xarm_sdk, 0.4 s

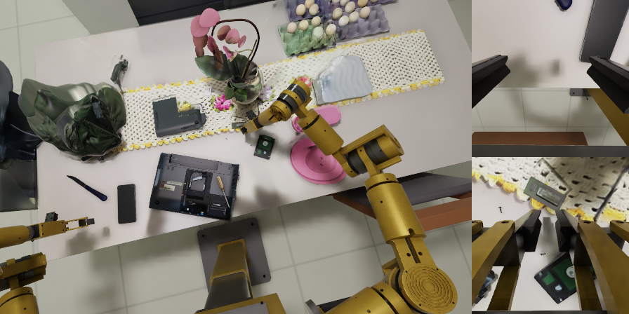R 598 -213 61, 22 16 -96, 34 -94 -8, 18. L 350 484 133, 2 -2 -100, 2 -100 2, 91. Camera 300 -98 1052, 18 -4 -98, -22 -98 0
right.set_servo_cartesian([597.9, -212.7, 60.7, -175.2, -15.1, 18.8])
right.set_gripper_position(169)
left.set_servo_cartesian([350.1, 483.8, 133.4, 178.9, -0.9, 0.9])
left.set_gripper_position(850)

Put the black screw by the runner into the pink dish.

right.set_servo_cartesian([590.0, -127.7, 40.5, -178.8, -14.0, 24.4])
right.set_gripper_position(183)
left.set_servo_cartesian([351.7, 485.4, 134.3, 178.8, -1.0, 0.9])
